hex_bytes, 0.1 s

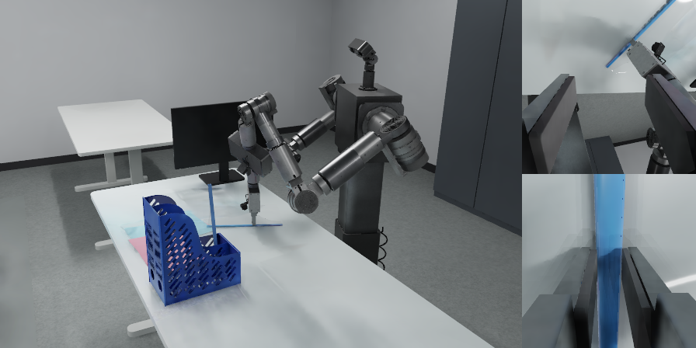R -30 891 1860, 1 100 -1, -8 1 100, 11. L -27 575 1558, 6 84 54, -72 -34 61, 34. Camera 913, 0 34 94, 100 0 0

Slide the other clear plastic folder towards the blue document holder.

7FB7FB801800800800FFF800800800800800800924
